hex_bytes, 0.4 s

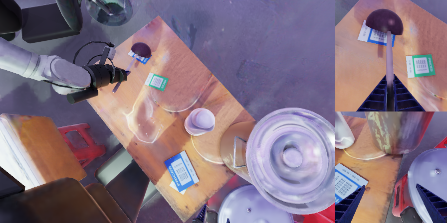R 204 640 -335, 43 60 68, 85 -1 -53, 103. L -189 679 286, 44 75 49, 88 -25 -40, 13. Camera 761, 1 99 13, 100 -1 0

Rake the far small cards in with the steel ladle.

80080080080080080000071F82976482F7D57CDFFF
